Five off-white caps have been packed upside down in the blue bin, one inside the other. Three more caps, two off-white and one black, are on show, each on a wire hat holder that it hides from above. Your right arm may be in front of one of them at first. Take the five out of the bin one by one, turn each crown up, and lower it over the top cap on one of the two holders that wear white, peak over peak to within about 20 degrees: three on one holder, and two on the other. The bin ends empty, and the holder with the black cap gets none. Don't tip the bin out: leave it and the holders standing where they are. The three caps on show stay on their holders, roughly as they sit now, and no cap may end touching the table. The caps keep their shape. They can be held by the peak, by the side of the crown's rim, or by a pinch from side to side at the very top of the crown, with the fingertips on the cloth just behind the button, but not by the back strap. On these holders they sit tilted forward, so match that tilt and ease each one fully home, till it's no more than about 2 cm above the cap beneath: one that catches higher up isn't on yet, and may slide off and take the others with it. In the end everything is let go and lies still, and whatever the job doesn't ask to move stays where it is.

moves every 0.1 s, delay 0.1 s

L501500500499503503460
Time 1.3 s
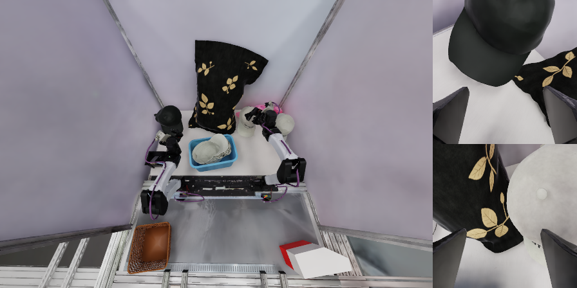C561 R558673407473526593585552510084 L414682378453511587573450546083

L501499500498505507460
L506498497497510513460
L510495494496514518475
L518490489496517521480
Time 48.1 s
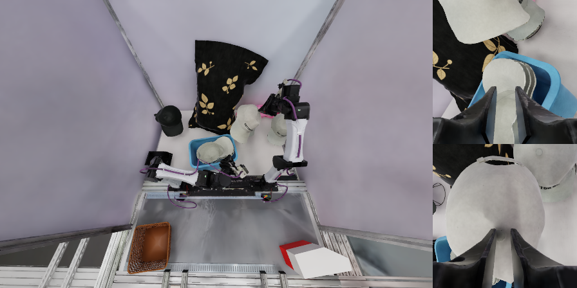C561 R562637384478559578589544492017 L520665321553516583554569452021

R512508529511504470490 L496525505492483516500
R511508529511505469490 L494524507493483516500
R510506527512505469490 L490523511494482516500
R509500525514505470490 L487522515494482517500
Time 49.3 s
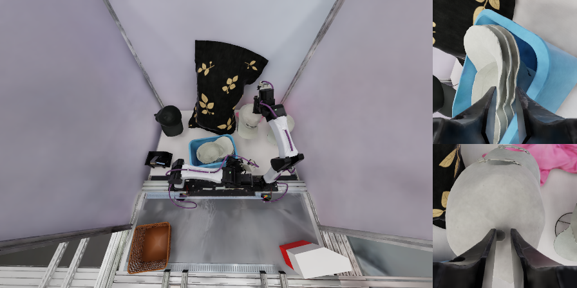C561 R562648400503553585600498498017 L521682327523540589544577454021

R514497506505505497490 L495496508
R514494504505505497490 L495493506
R514491502506505497490 L495491505
R512491501505505498490 L494490504
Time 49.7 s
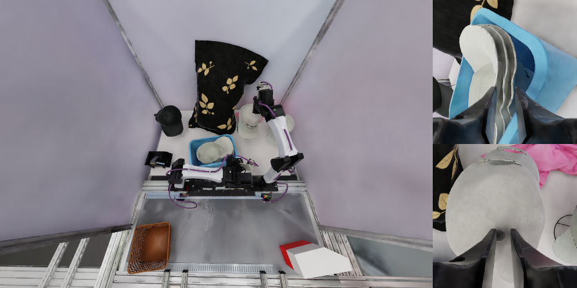C561 R562650402504552585600496498017 L521684328522541589545577454021

R512492500505505498490 L493490504
R512490499505505498490 L493491504
R512490499505505498490 L495492503
R511490499505505498490 L497496502
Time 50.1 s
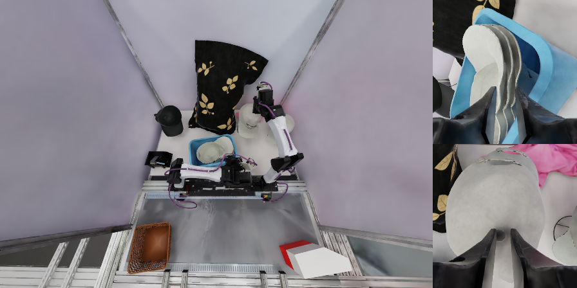C561 R563650402505552585600496497017 L520682329523540589546576454021

R509491499504504498490
R505494500503502499490
R502499501
R500503501
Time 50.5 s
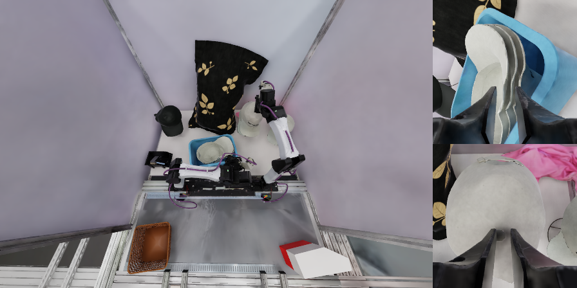C561 R566647402509547588600495493017 L520681329523540589546576454021

R499504501
R498503500
R498502500
R498502500
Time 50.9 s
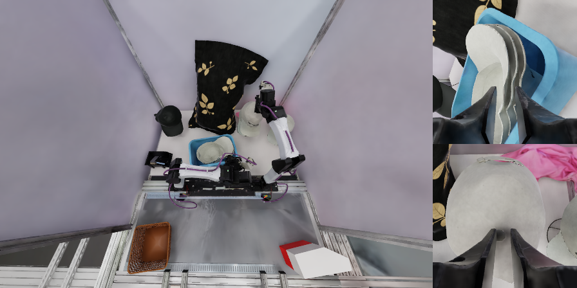C561 R566647402509547588600494493017 L520681329523540589546576454021

R498502500
R498502500
R499502500
R498502500
R499502500 L501502499
R498502500
hold
R499501500
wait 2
R500511507499503502490 L500505502500499503500
R501522514499507505490 L499509505500498504500
R502533522499506504490 L498512507500497505500
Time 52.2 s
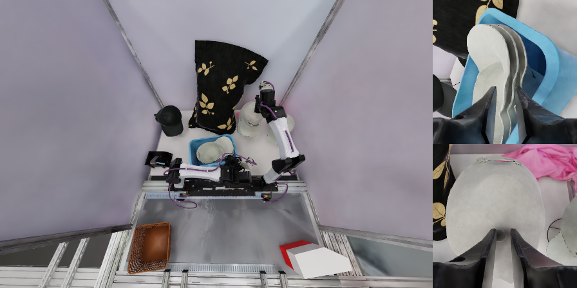C561 R566648402509548587600495493017 L519681329522539589546577455021

R503538529500506504490 L497512509500497505500
R504528527502505503490 L496508508500497503500
R503523528503504502490 L497505506
R502517525505503502490 L497503503
